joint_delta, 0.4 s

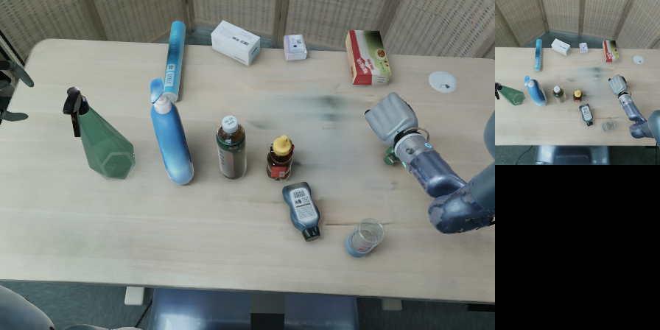R joints 69 -90 -29 -78 -33 69 -49, 498 -263 117, 9 -12 -99, 79 61 0, 64, tips -45 81 122, -60 136 133, -60 81 85, -71 68 75, -75 71 47. L joints -31 -64 14 -43 87 69 -73, 430 472 258, 17 -68 -71, 99 10 14, 58, tips -10 83 127, 3 134 140, 8 93 80, 28 73 79, 50 83 86. Camera 13 23 848, 46 3 -89, 7 -100 0

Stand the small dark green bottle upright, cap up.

R454461478573478518489508t500500500i500500500 L500500500500500500500506t500501499i500499500m500500500
